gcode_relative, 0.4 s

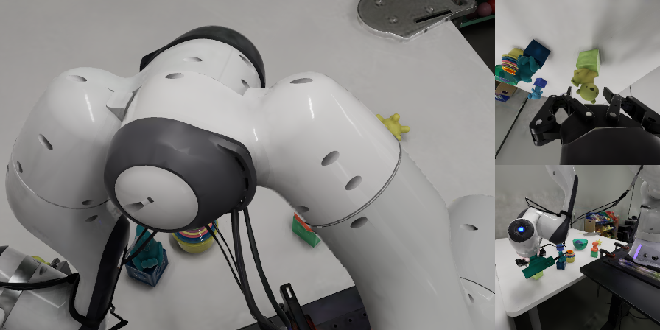R 412 440 112, 69 -23 -69, 11 97 -21, 78. Camera -180 300 1135, 53 -21 -82, -37 -93 0

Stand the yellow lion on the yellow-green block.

G91 G1 X-27.5 Y10.2 Z53.1 A3.3 B10.0 C0.0 S87.5
